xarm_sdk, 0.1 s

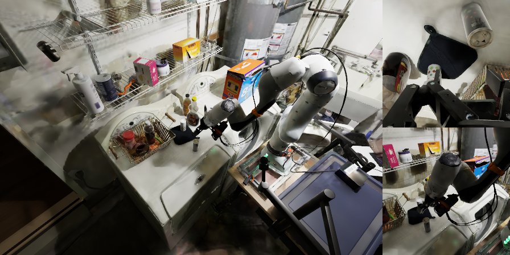R 357 383 140, 47 16 -87, -31 95 0, 65. Camera -208 868 988, 53 -42 -74, -60 -80 2
arm.set_servo_cartesian([356.8, 382.9, 140.0, 179.9, 29.6, -161.7])
arm.set_gripper_position(661)

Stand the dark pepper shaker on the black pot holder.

arm.set_servo_cartesian([312.2, 385.3, 138.3, 180.3, 24.5, -153.1])
arm.set_gripper_position(657)
